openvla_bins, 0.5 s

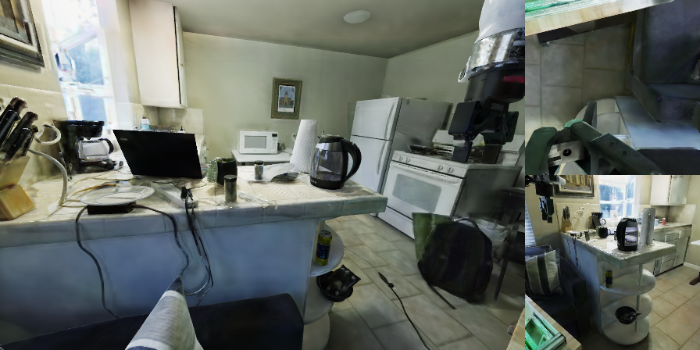R 411 -23 388, -10 98 17, -94 -4 -33, 87. Camera 293, 4 -96 -28

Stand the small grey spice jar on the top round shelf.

97 116 166 143 119 136 255
